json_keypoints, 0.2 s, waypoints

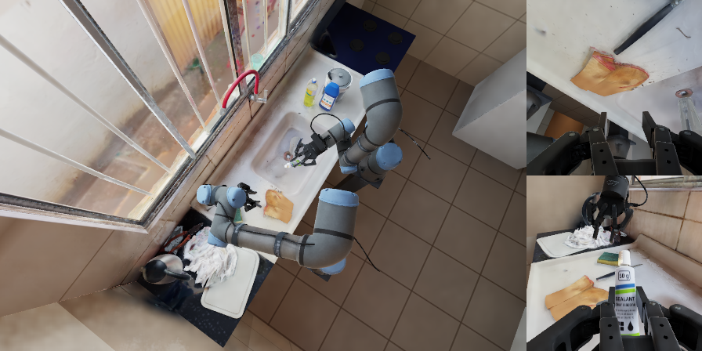R 363 -18 275, 40 86 -32, 90 -43 0, 26. L 426 222 256, -47 -43 -78, 78 -62 -13, 43. Camera 268 392 1474, 15 -22 -96, -84 -55 0
{"right": {"points": [314.3, -121.1, 313.1, 342.3, -8.6, 274.5, 383.6, -28.1, 274.6]}, "left": {"points": [482.2, 273.3, 349.5, 450.9, 202.6, 252.4, 401.8, 241.8, 260.4]}}

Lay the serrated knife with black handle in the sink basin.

{"right": {"points": [328.8, -244.0, 350.6, 365.4, -148.7, 286.6, 383.2, -157.7, 286.6]}, "left": {"points": [460.4, 232.6, 332.7, 457.1, 197.9, 212.6, 438.6, 265.3, 214.0]}}
